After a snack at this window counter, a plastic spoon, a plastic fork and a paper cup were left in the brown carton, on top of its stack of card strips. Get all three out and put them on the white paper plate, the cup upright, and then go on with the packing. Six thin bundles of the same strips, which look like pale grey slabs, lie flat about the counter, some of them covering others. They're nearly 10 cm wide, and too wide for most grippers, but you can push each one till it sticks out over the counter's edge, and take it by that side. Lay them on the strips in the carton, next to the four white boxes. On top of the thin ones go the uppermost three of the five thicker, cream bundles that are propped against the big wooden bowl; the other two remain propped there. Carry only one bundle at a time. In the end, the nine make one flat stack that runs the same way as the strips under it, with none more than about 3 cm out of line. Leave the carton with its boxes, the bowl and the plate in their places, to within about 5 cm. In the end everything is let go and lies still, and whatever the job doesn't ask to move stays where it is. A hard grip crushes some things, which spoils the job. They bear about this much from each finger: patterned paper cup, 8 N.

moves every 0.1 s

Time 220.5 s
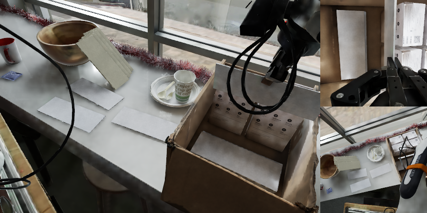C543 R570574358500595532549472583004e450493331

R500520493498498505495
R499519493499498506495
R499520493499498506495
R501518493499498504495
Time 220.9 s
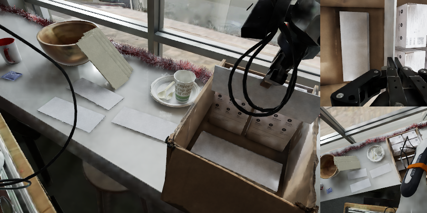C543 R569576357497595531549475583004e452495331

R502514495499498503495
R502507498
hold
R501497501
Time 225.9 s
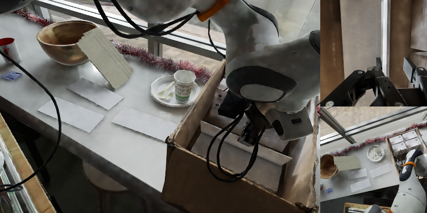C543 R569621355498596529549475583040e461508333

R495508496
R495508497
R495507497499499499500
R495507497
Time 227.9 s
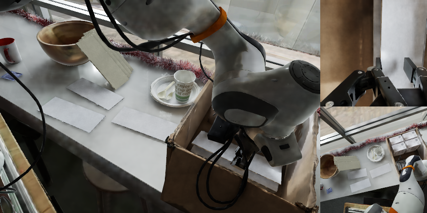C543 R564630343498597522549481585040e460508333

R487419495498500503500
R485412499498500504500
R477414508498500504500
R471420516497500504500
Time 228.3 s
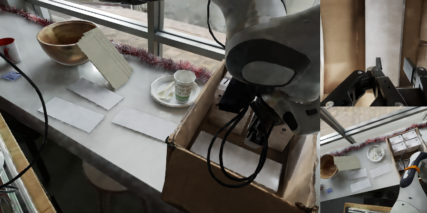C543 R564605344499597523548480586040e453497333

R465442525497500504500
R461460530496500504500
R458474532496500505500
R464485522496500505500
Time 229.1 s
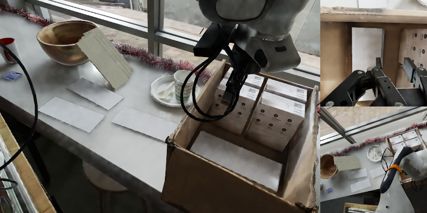C543 R550591364496598521546483587040e441484339

R468501525495501501500
R467504524495501500500
R464507527495500500500
R469506521495500500500
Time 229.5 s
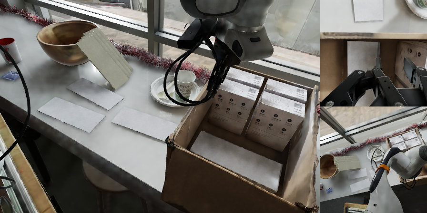C543 R543593373496598518545486588040e437481342

R468509521495500500500
R467512520495500499500
R464516522494500499500
R469513518495500500500
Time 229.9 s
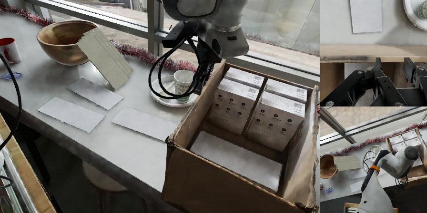C543 R535598381496599515544488589040e434480345

R468516517494500500500
R468518516494500499500
R466523516494500499500
R471518513495500499500
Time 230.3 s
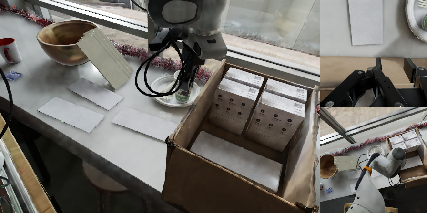C543 R527605387496599511543492590040e432479348

R470519513494500499500
R470521514494500499500
R468525516494500499500
R473521513495500499500
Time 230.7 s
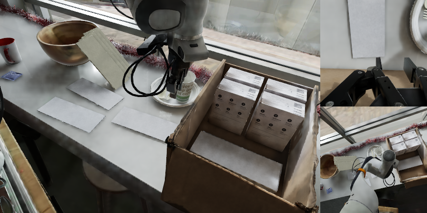C543 R519612392496600507543495590040e431479351

R474523514494499499500
R474526515494499499500
R472531517494499499500
R477526514495500500500
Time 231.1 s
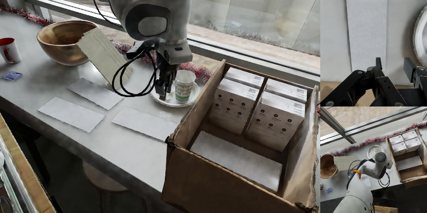C543 R511619397497600503541499591040e431480355

R478529514495500500500
R479531514494500499500
R477535515494499499500
R482528512495499499500
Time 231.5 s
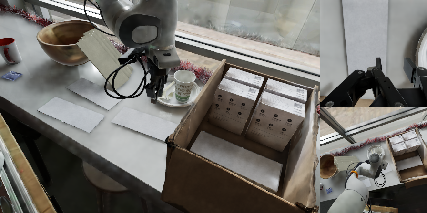C543 R504628402496600499541503591040e432483359

R487530508496500499500
R494529503497500499500
R497529501497500499500
R499522500497500499500
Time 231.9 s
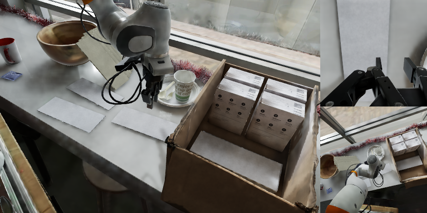C543 R501636403497600497540504592040e434487363

R500519501
R501517502
R503516502
R503515502
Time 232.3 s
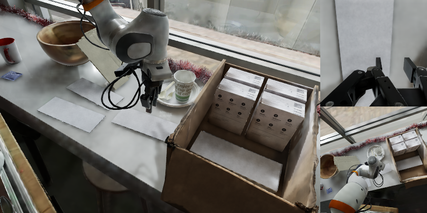C543 R500640403497600496540505592040e435489365

R504514503
R503514503
R503513504
R503513504
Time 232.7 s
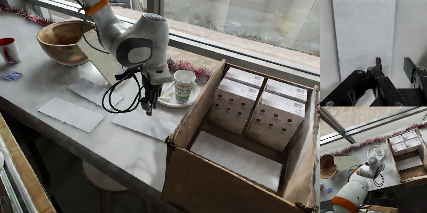C543 R500643403497600496540505592040e436491366

R503511504
R503508504
R503505504
R502504504
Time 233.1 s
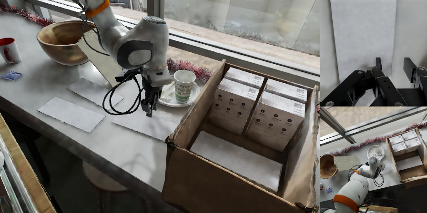C543 R501645403497600496540505592040e437492367

R502503504
R502503504
R501502502
hold
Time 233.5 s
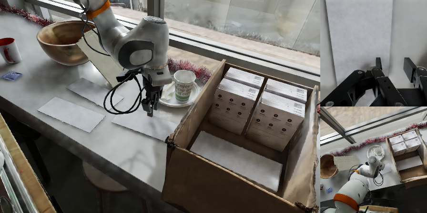C543 R501646404498600495540505591040e438493368

hold
hold
hold
hold
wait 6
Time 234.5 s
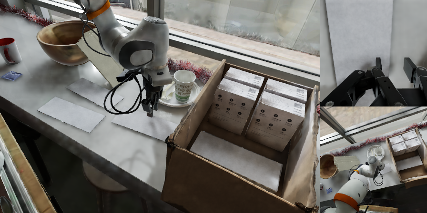C543 R501646404498600495540506591040e438493368

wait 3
R499504499
R498509497
R498512497
R498514497
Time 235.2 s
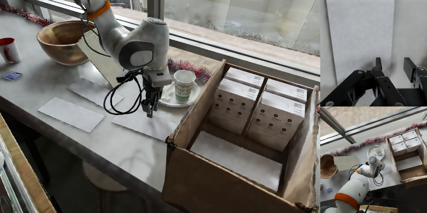C543 R501647403497600494540506591040e438494368

R499514498
R501512500
R502509501
R504507502
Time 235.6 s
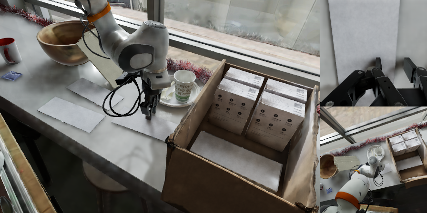C543 R500649402496600494540507591040e439495368

R504506502
R504506502
R503506501
R502505499
R500503497
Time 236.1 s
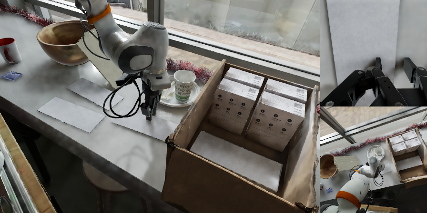C543 R500649402497600494540507591040e439495368

R499502495
R498501494
R497501492
R495500491
R494500489
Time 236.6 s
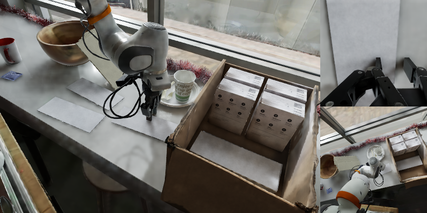C543 R500649402497600494541506591040e439495368

R492500486
R491499483
R488499479
R486499475
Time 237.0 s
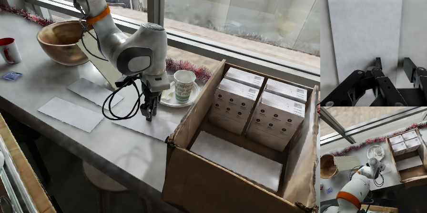C543 R500649401498600495541505591040e439494368

R483500471
R481500468
R479500466
R478500465
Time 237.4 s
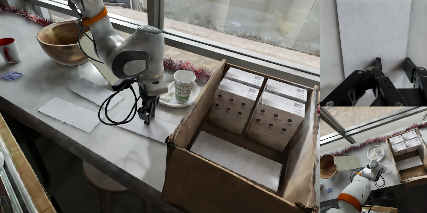C543 R498649396499600496541505591040e439493366

R477500464
R477500464
R477500464
R476500463
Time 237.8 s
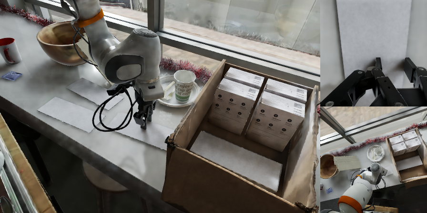C543 R495649390499600496541504591040e438491363

R476500463
R476501463
R476501462
R476501462
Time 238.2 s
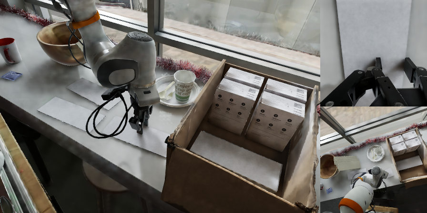C543 R492649385499600496541504591040e438489361

R476501462
R476501461
R475501461
R475501461
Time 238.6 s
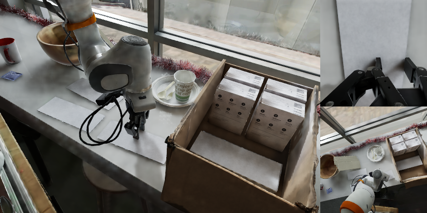C543 R489649379499600496540504591040e437487359

R475501461
R475501461
R475501461
R475501461
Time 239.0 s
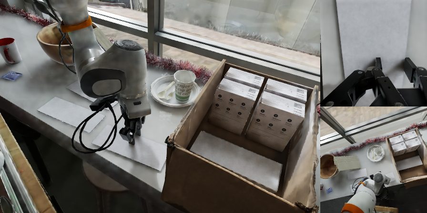C543 R486649373499600496540504591040e437486357

R478501467
R479501469
R480501471
R480501471
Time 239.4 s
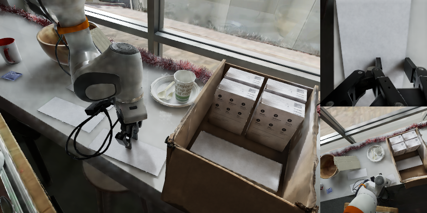C543 R484649369499600496540504591040e437485355

R481501473
R481501474
R482501474
R482501475
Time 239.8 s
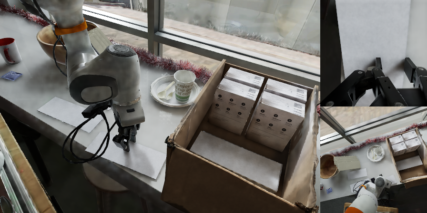C543 R483649366499600496540504591040e437485354

R482500475
R483500476
R484500478
R485501480
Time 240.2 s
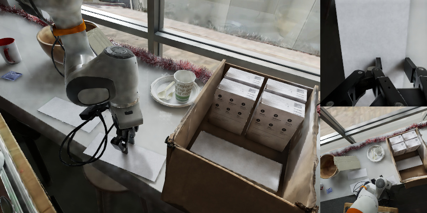C543 R482649364499600496540504591040e437484353

R486500482
R487500483
R487500483
R487500484
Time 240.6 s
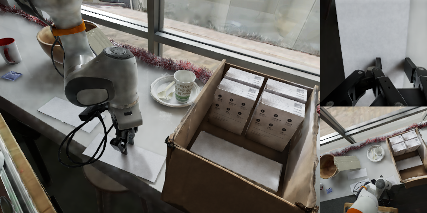C543 R481649363499600496540504591040e437484353

R488500485
R489501486
R490501488
R490501488
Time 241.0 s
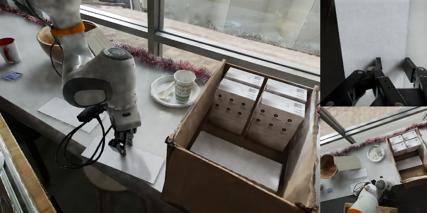C543 R480649362499600496540504591040e437484353

R491501490
R492501491
R493501492
R494501493
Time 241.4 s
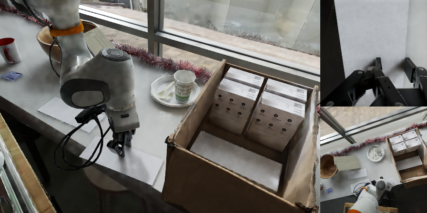C543 R479649361498600496540505591040e436484353

R495501495
R497501497
hold
hold
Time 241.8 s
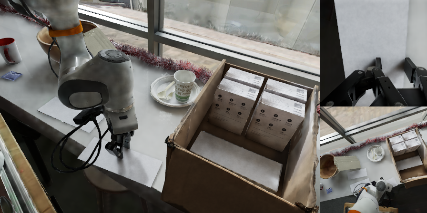C543 R478649359498600495540505591040e436484352

hold
R500500502
R501500502
R501500502
R501500502
R501500502
R501500502
R501500502
R502495505500500500518
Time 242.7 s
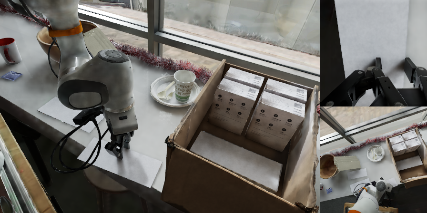C543 R478649359498600495540505591041e436483352

R503489507500500500518
R503478507500500500515
R507465511501500499507
R509453515
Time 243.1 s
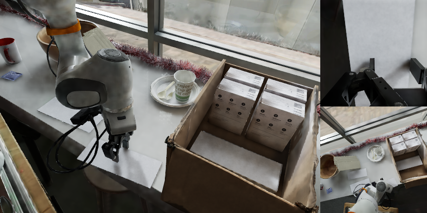C543 R477647357496600493541508591058e434482352

R510446517
R508455516
R507467515
R506479513
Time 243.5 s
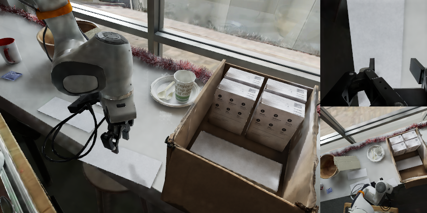C543 R477638358496600495541506591058e425475349

R507486512
R508489512
R508490511
R507493509
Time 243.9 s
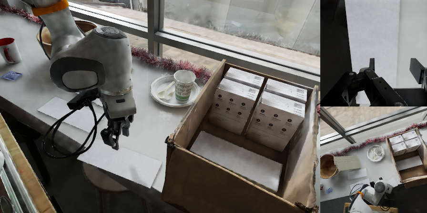C543 R478636360497600495540505591058e424474348

R506496505
R505499502
R503501500
R502502500
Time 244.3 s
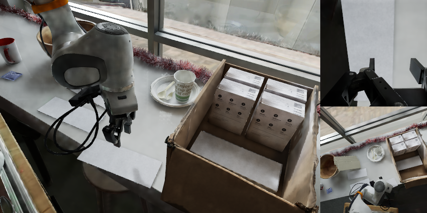C543 R479634361498600496541505591058e423474348

R501502500
R500502500
R500502499
R500502499
R500502499
R500502499
R500502499
R500502500
R500502500
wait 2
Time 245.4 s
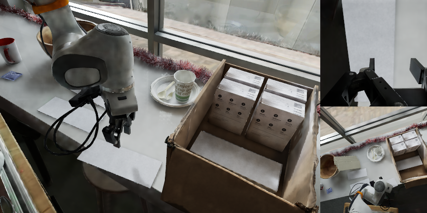C543 R479635361497600495541505591058e423474348

R501501500e501501500
R500501497500500501500e502501500
R499503492500500502500e503501499
R496505486500499504500e505502498
R494507480501499506500e507502496
R491508475502499508500e508503495
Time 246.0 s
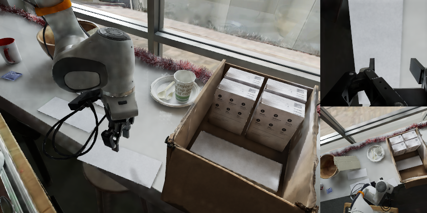C543 R477637357494600495540507591058e424474348

R489509473504499510500e510504493
R487510473505498510500e511504492
R484510474507498511500e512505491
R481511476509498511500e513505490
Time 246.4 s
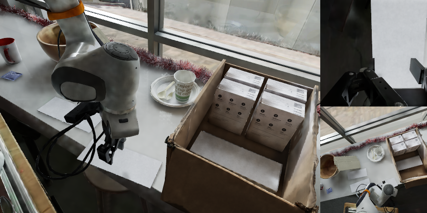C543 R473639348484599498539508592058e427476346

R479511479512498511500e514506489
R479511483514498510500e515507488
R479511487516498509500e515507487
R480510491518499507500e516508485
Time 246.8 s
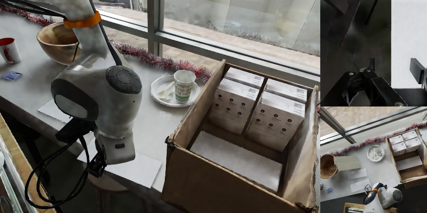C543 R466643341473596510538501593058e431477343

R482509495520499505500e516508484
R484508499522500502500e516508483
R488507503523501499500e515508482
R493506505524501496500e515509481
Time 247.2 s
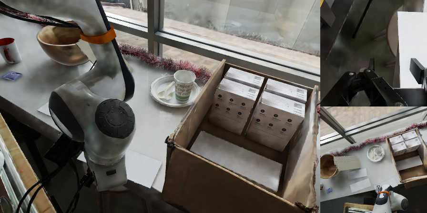C543 R461645340469591529539484591058e435479338

R498505507523502494500e514509480
R503504508523502491500e514509479
R508503509521503488500e513509479
R512503509520504486500e512508479
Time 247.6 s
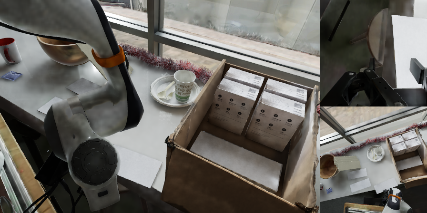C543 R461646342477584550539461584058e439482333

R515502508518504484500e510508479
R517501506516504483500e509508479
R519500503513505482500e508507480
R520500502511505483500e507506482
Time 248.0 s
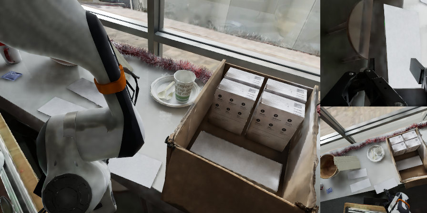C543 R465645344492577563535443574058e442484328

R520500500509505484500e506506483
R518500499507505485500e505506485
R516500499505504487500e504505487
R513501499504504489500e503504489
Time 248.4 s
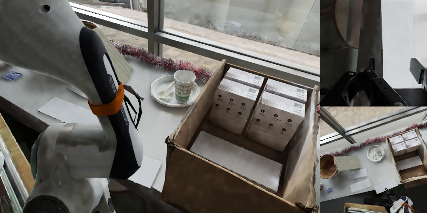C543 R470645343504572569529433568058e443485324

R509501499503503492500e502503491
R506501499501502494500e501502494
R503501499500502496500
R502501500500501497500
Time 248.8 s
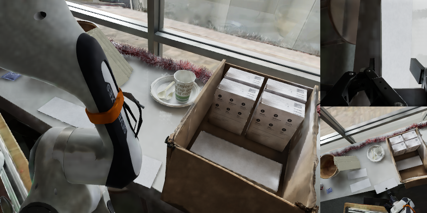C543 R472645343507571570527431567058e443485323

hold
hold
hold
hold
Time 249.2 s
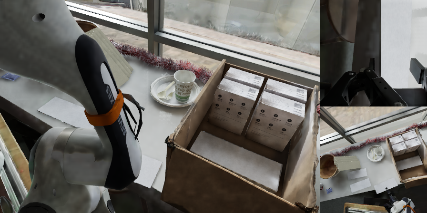C543 R472645343509570571526430566058e443486323

R499501499
hold
hold
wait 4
R500506504
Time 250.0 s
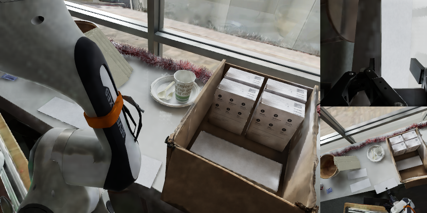C543 R472645343510570571526430566058e444486322

R502512508
R503518511
R505522512
R507521511
